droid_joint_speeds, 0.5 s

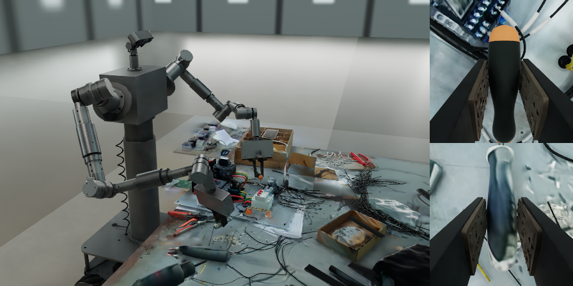R joints 117 -81 -80 -83 46 97 -53, 502 -345 56, 14 31 -94, 91 -41 0, 23. L joints 40 91 -53 -79 -45 74 0, 540 90 72, 20 -34 -92, -87 -50 0, 23. Camera 937 -1615 865, -32 88 -34, 94 34 0

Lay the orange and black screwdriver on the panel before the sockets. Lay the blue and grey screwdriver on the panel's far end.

[0.00, 0.00, 0.00, 0.00, 0.00, 0.00, 0.00, 0.80, -0.04, 0.01, 0.00, 0.01, -0.02, 0.03, 0.03, 0.79]
